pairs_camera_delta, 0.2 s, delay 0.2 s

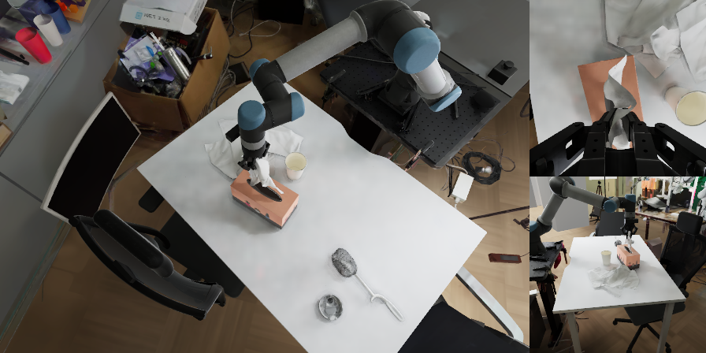R -34 -41 1193, 2 46 89, 71 -63 31, 11. Camera 1288, -1 -46 -89

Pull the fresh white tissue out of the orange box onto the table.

position x=+35 y=-69 z=-140 rotation rx=+0.0 ry=-0.1 rz=-0.1 grip=-11
